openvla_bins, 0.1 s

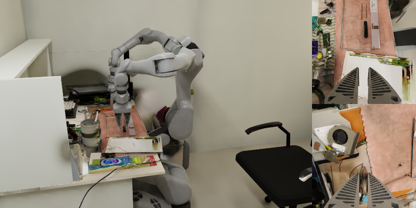R -349 1 2214, -13 94 33, 3 34 -94, 20. L -194 128 1659, -4 82 57, 99 -5 13, 27. Base. Camera 805, 0 -94 -34

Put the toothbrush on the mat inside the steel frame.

130 130 119 128 135 130 0 128 128 128 128 128 128 59 128 128 128
